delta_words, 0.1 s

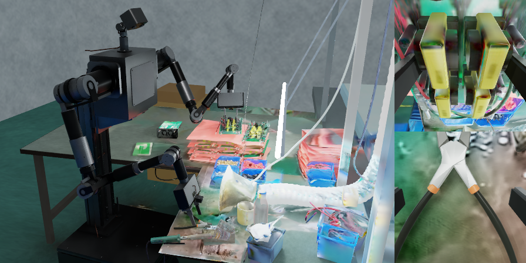R -4 885 1399, 30 95 -11, -30 -1 -95, 73. L 196 721 2162, 2 95 -32, 99 -6 -12, 57. Camera 924, 0 34 94, 100 0 0

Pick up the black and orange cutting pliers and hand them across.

R right 0 close 1 L right 0 close 41
